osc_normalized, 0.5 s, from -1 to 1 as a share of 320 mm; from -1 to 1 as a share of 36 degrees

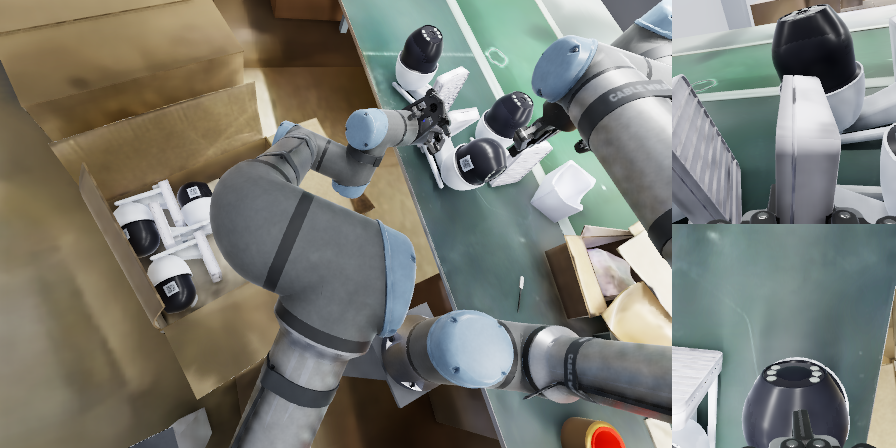R 291 -599 209, 0 0 -100, 1 100 0, 0. L 449 -567 93, 7 -92 -39, -99 -1 -16, 25. Camera 123 54 727, 25 -36 -90, -41 -88 24

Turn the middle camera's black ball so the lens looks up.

[0.001, -0.002, 0.000, 0.000, 0.000, 0.000, 1.00, 0.000, 0.000, 0.000, 0.000, 0.000, 0.000, 1.00]
